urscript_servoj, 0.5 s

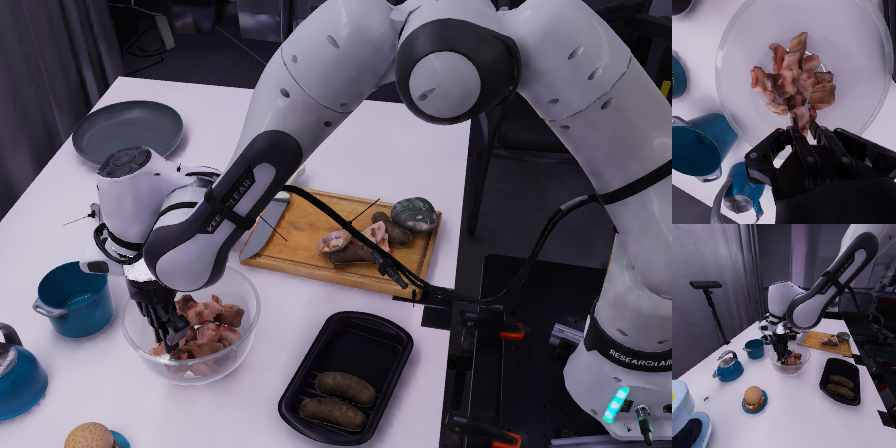R joints -6 44 9 -97 -9 141 -45, 669 34 76, 0 1 -100, -81 59 1, 25. Camera 260 712 970, 15 -74 -66, -98 -20 0
servoj([-0.1021, 0.7732, 0.1646, -1.6932, -0.1614, 2.4626, -0.7938])
rq_move(182)

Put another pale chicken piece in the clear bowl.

servoj([-0.0849, 0.7672, 0.1484, -1.6920, -0.1670, 2.4604, -0.7784])
rq_move(185)
